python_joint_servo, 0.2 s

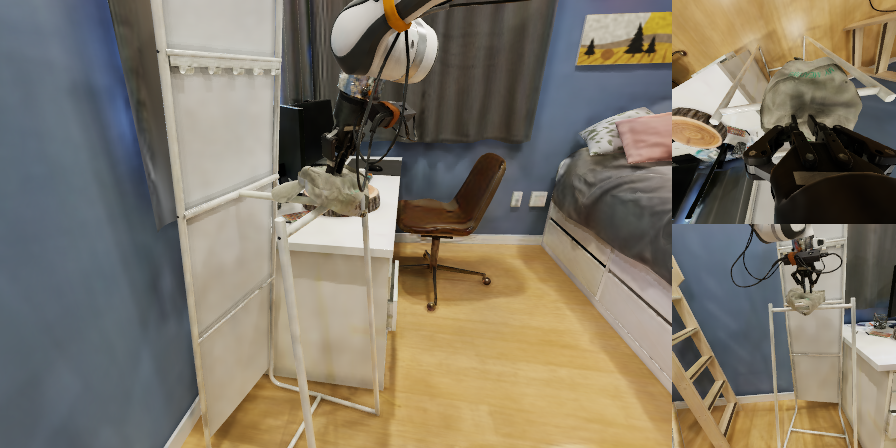R joints 10 14 1 -100 9 133 -23, 695 160 340, 29 19 -94, -50 86 2, 26. Camera 11 470 519, 84 -38 -39, -42 -91 -2
arm.servo_j([0.167, 0.243, 0.025, -1.751, 0.161, 2.327, -0.405])
arm.gripper.move(0.026)

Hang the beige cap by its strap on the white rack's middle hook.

arm.servo_j([0.139, 0.138, 0.028, -1.829, 0.322, 2.393, -0.361])
arm.gripper.move(0.000)
